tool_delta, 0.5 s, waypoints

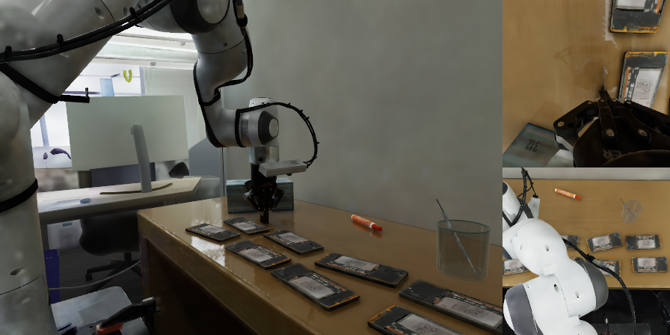R 30 258 953, -1 100 3, -86 0 -51, 4. Camera 272, 0 11 99, 100 4 0

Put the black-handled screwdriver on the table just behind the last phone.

R501500500500501500498
